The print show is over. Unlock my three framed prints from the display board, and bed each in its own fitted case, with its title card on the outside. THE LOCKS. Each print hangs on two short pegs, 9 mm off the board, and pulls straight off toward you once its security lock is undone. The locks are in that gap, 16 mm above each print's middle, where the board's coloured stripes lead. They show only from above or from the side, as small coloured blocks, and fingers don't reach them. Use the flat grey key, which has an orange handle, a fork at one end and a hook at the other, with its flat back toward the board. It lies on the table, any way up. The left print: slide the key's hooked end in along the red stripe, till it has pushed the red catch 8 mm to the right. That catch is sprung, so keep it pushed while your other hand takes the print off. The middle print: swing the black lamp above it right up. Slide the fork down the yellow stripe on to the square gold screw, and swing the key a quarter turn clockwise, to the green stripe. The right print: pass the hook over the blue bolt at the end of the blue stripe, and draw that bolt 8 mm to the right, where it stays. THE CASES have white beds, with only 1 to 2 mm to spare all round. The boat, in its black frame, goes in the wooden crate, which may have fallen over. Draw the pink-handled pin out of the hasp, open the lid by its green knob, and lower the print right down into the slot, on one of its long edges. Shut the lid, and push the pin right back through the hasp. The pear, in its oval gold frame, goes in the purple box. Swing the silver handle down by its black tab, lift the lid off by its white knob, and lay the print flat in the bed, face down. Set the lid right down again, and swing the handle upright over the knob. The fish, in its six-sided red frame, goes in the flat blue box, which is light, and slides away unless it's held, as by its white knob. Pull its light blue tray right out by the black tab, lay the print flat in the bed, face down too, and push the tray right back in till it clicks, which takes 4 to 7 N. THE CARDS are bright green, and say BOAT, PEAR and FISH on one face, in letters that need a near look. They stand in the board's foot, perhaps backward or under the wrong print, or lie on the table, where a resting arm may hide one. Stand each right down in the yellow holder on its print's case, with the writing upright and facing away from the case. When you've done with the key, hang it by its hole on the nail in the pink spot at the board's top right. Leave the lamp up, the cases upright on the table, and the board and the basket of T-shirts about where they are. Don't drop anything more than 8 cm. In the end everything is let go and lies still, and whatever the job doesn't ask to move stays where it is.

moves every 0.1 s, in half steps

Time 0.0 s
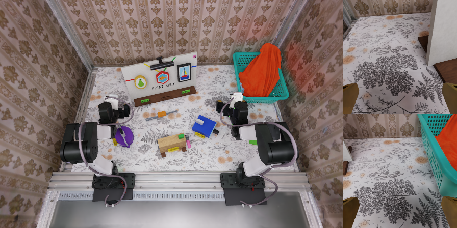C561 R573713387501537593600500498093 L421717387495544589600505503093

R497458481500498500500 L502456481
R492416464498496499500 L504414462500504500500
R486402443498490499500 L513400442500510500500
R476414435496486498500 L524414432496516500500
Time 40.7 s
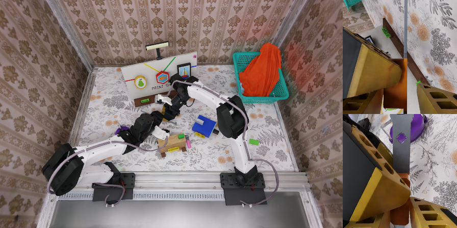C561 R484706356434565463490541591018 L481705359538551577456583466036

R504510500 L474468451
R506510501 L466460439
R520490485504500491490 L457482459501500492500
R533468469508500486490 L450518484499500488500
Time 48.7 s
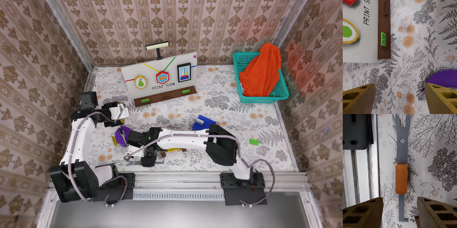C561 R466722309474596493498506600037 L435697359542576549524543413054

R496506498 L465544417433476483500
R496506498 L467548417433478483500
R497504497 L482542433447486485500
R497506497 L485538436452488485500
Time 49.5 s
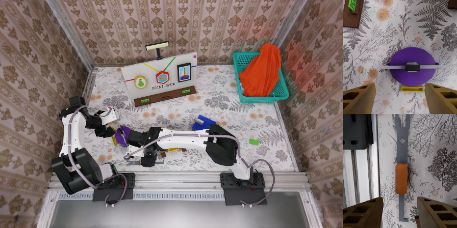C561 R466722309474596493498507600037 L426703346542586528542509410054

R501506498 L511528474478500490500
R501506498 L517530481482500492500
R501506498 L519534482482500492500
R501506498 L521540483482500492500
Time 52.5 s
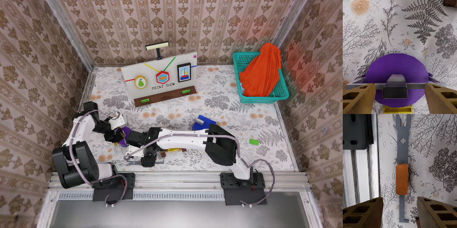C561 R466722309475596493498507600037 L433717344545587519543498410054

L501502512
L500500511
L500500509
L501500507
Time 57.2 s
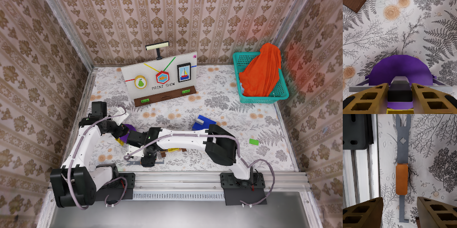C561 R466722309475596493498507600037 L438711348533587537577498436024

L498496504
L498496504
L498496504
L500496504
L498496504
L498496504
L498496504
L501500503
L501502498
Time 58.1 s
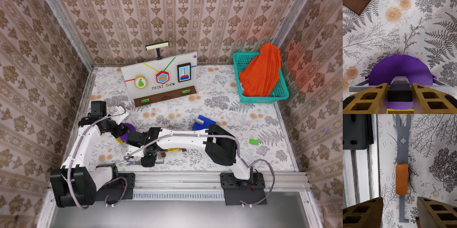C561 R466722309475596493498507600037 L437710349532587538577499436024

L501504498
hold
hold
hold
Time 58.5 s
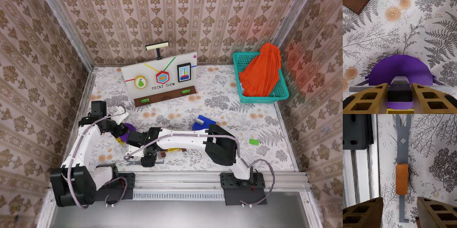C561 R466722309475596493498507600037 L437710349532587537577499436024

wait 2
L501510498
L501518498
L501526498
L502530496
L501532492
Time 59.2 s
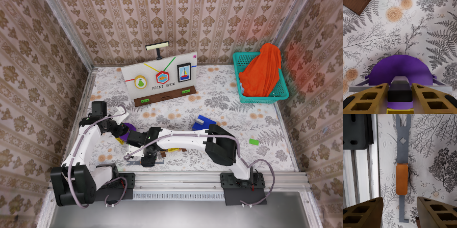C561 R466722309475596493498507600037 L437712349532587538577499436024

L501530492
L501530494
L501532494
L501528492
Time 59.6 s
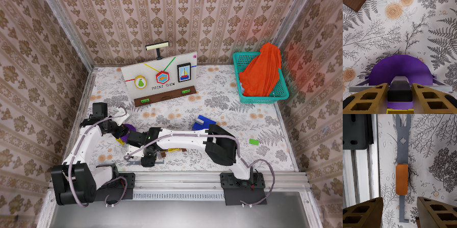C561 R466722309475596493498507600037 L437714349532587538577499436024

L503522493
L503516493
L503514493
L502516490
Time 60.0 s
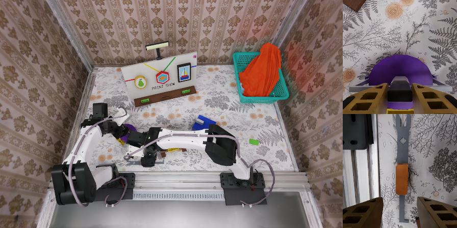C561 R466722309475596493498507600037 L437715349532587538577500436024

L502516490
L502514490
L502508495
hold
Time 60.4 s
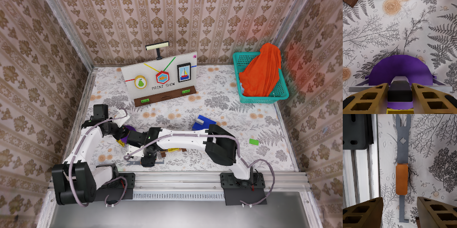C561 R466722309475596493498507600037 L437717348532587537577499436024

hold
hold
hold
R508494501503502499500 L501500498499498497532
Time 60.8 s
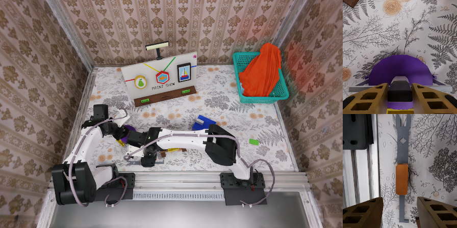C561 R466722309475596493498507600037 L437717349533587538577499436029

R517488505505504498500 L501498498498498499532
R515488505505504498500 L500498496498498499521
R515488506505504498500 L497500492
R513488506504504500500 L492472483
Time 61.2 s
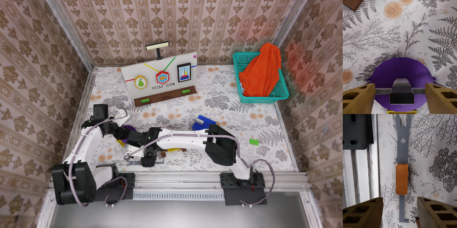C561 R466722309475596493498507600037 L438716349533586539577500436054

R513488506504504500500 L486444476
R513488506 L480416471
R513488506 L485432469493500501500
R511486505 L489474456500504491500
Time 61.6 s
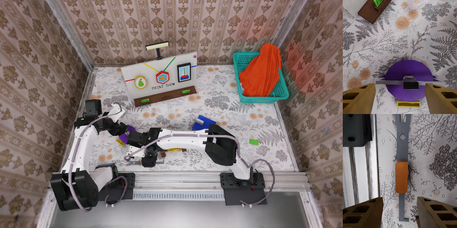C561 R467723309476597493499507600037 L435704351532583545578504437054

R505484504 L491512446506504481500
R501484503 L489524445514504473500
R501490503 L499522453522508470500
L504514467532512468500
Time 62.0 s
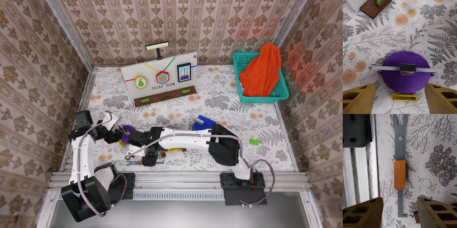C561 R468720310474596495500505600037 L430708344540575552580499441054

R502504501 L504508476538514469500
R501504498 L505504478542514468500
R501504498 L507500479544516469500
R501504498 L518500488532516477500
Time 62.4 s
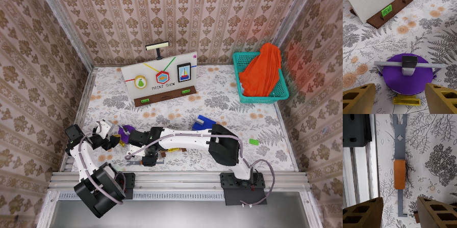C561 R468720310474597495500505600037 L427710341548558565580500441054

R500504500 L529500498520514485500
L536502503511512490500
L531504505506508492500
L525506507500504491500
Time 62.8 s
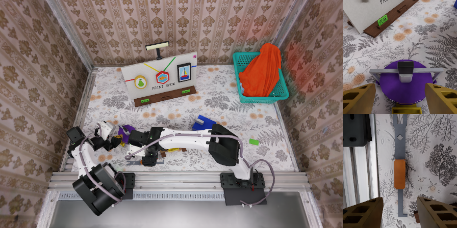C561 R468720310474597495500505600037 L430711342554552567577503436054

L524508506497500492500
L521508503495500491500
L513508499492498492500
L506508496492496492500
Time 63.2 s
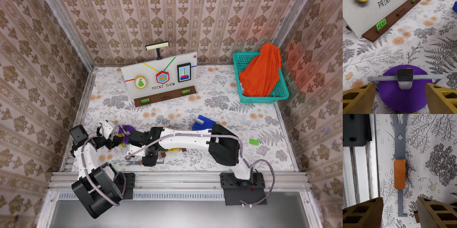C561 R468720310474597495500505600037 L431711344555550567576504435054

L508510492491498491500
L509512491490498493500
L509512489490498493500
L509512489490498493500
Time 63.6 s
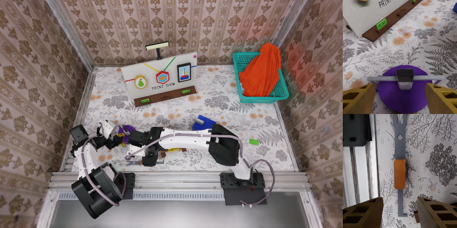C561 R468720310474597495500505600037 L432711344555550567577502436054

L507508490492500494500
L505506493495500498500
L504504495
L502504495
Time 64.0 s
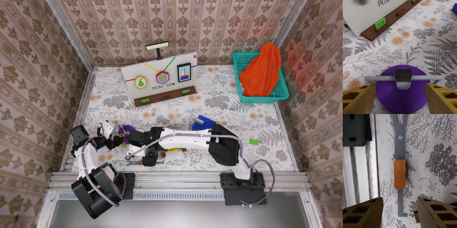C561 R468720310474597495500505600037 L432711344556550567577501436054

L502504496
L500504496
hold
hold
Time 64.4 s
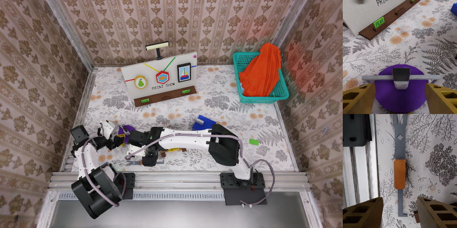C561 R468720310474597495500505600037 L433712343556550566577499436054

hold
hold
hold
L507508510
L512512516
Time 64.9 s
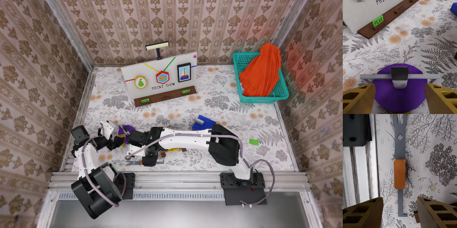C561 R468720310475597495500505600037 L434713343557551565576497435054

L516514523
L503502528505496502500
L497498531507494503500
L495496531509494504500
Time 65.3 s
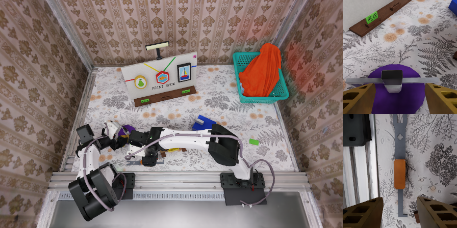C561 R468721310475597495500505600037 L436716344558552563576496435054

L500500530507496503500
L500500529507496503500
L501500531507494503500
L500498530509494504500
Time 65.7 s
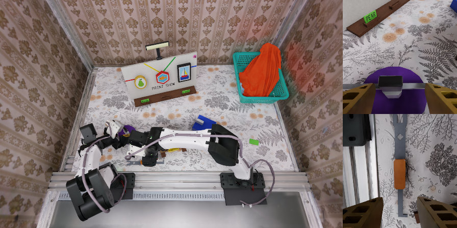C561 R468721310475597495500505600037 L438717345557553563576495435054

L497494527510494502500
L492490523510496502500
L491490520508496501500
L492490518507498503500
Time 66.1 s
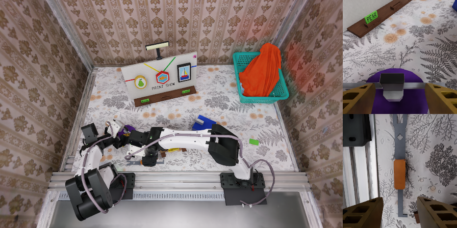C561 R468721310475597495500505600037 L438718347557552564576496435054

L493488516507498503500
L494488515507498503500
L496490514507498503500
L498492510
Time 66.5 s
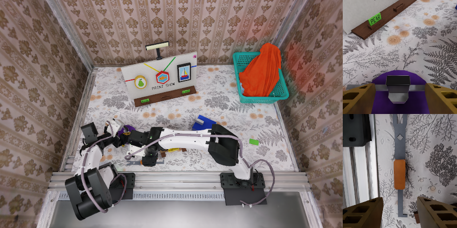C561 R468721310475597495500505600037 L437717348556551565577498436054

L499494506
L499496502
hold
hold
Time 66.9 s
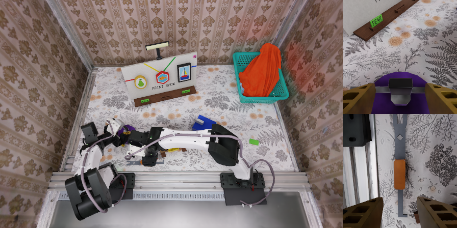C561 R468721310475597495500505600037 L437717349555551566577499437054

L500498500500502500460
L500498500500502500460
L500498500500502500476
L500498500500500500489
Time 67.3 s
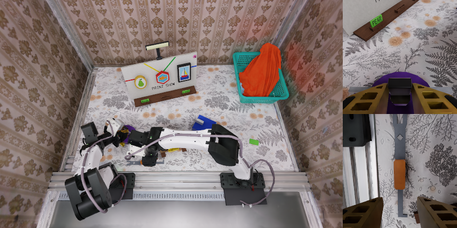C561 R468721310475597495500505600037 L437717349555551566577499436024

L500498500500500500490
L500498500500500500490
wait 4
L506500507490500509490
L514502513477500518490
L516504518468500527490
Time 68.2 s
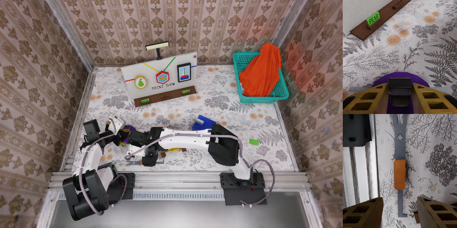C561 R468721310475597495500505600037 L440716350554558562575500434023

L513508521463496529490
L506514522460490530490
L504518521459488532490
L500522520459488534490
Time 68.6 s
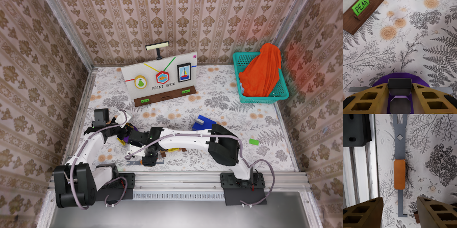C561 R468721310475597495500505600037 L444717353544576547574499432023

L498522519460488535490
L498524519462488536490
L497524516462488536490
L495526515461488538490
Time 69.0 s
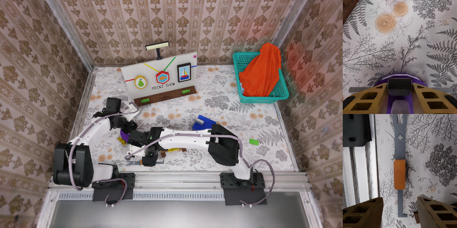C561 R468721310475597495500505600037 L446720357530590531574498433023

L492526512461488539490
L490530507461490539490
L488532501460490541490
L487534494458492540490
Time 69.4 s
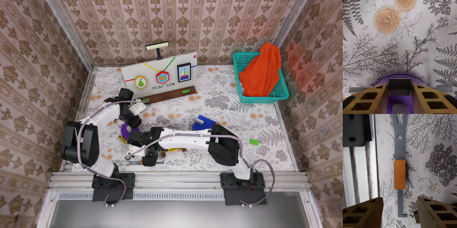C561 R468721310475597495500505600037 L449723362515598516575499434023

L487534490457492542490
L483526484466492533490
L480526476467494531490
L480526471467494531490
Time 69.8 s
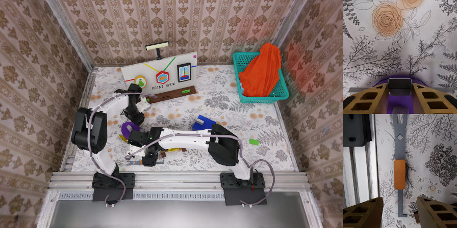C561 R468721310475597495500505600037 L450725364503600503576500435023

L481528470464496532490
L481530470461496533490
L479530469461496533490
L480532467461496533490
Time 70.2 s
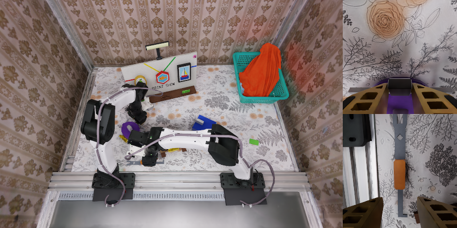C561 R468721310475597495500505600037 L451728365492599492576501435023

L479526464468498527490
L477522463473498521490
L477518463479498517490
L477518463480498515490
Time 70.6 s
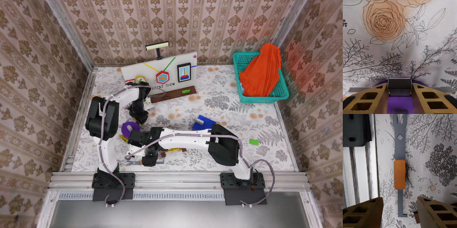C561 R468721310475597495500505600037 L451729366488599487576501435023

L477518463480498515490
L477518463480498515490
L477516463480498515490
L480514467484500512490
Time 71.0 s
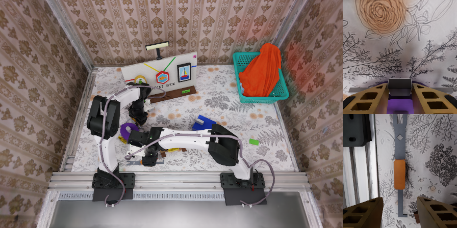C561 R468721310475597495500505600037 L449730363484597482577501436024

L486510476490500509490
L493504486494500504490
L495502491
L498500495
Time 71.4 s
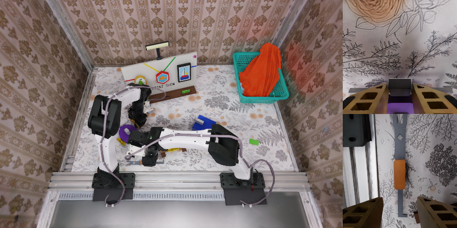C561 R468721310475597495500505600037 L448731361482596479577501436024

hold
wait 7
R511484476504502506500 L499500497500500500528
R523470453509504510500 L501498498500500500528
R535456435511506516500 L502496501501500498518
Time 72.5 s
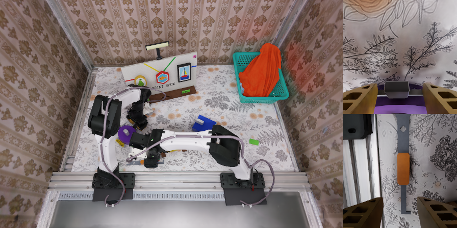C561 R472722306477597496500504600037 L447732359481595477577500436049

R530446422515508526500 L505492513
R521446424520512535500 L507492514505500498500
R518460429519516537500 L507490514505500498500
R518488436518518534500 L512466518505500498500
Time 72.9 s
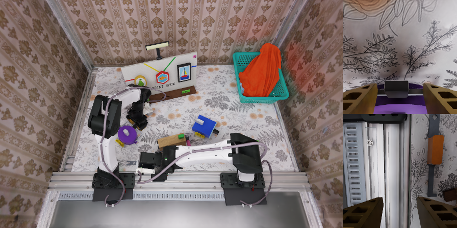C561 R479718291469595503500497600037 L447731359481595476577500436049

R513506442517518536500 L515442524506500496500
R510516448516518538500 L521426527506500496500
R496500470511516533500 L522432490505512493500
R480480491506516531500 L522442451504524491500
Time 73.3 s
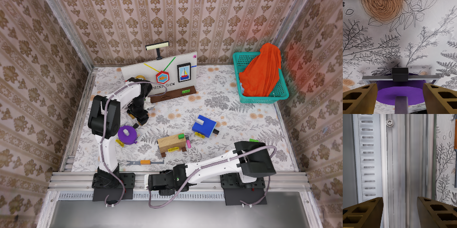C561 R485724282464593510502490599037 L450723362481596479575500434049

R470464509503514528500 L519454436504526491500
R477466512503512523500 L522456431506532487500
R485470509503508519500 L525464434509536484500
R486472507501508518500 L521476448508532486500
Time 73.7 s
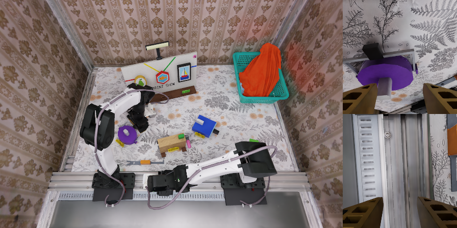C561 R482722282459590513506489599037 L452717349480596482564499423049

R490476507500506515500 L525480448510534483500
R496490505500504509500 L529484445512536479500
L527490455511530481500
R500504500 L535492454513534475500
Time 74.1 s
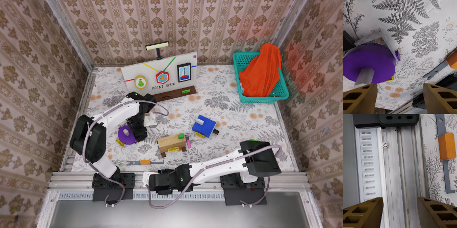C561 R481720283454588514509489599037 L453714338480597486551498414049

L541496452514536473500
L538500460511530476500
L543500458512532473500
L547504453510534472500
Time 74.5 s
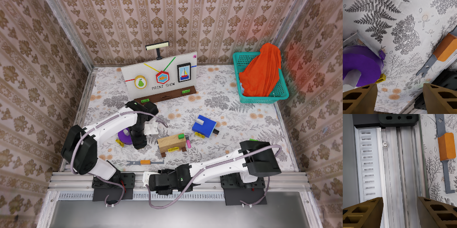C561 R481720283454588514509489599037 L455714329482598491536498407049

L542506460510530474500
L545508457509532471500
L546514455509532469500
L545514459508528473500
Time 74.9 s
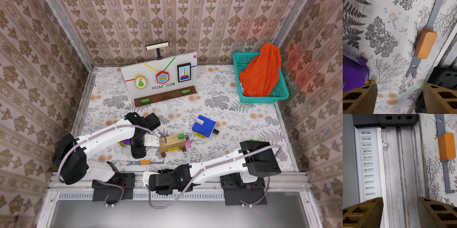C561 R481720283454588514509489599037 L457715319486599495519497402049

L546514461509526471500
L548516471509522471500
L547520468508522473500
L546516475506518472500
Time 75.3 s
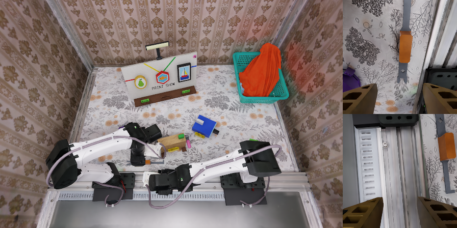C561 R481720283454588514509489599037 L459718311489599498504498400049

L543510486505510474500
L541514496504504476500
L539516502503500477500
L537520505503498479500
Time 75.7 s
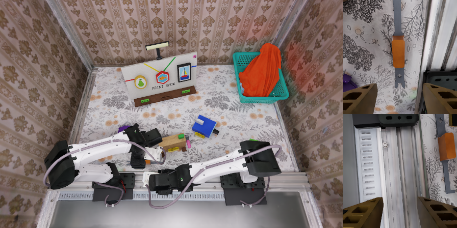C561 R481720283454588514509489599037 L459719310491600499500499400049

L537520505503498479500
L537522505503498479500
L535524505503498479500
L535520505502498481500
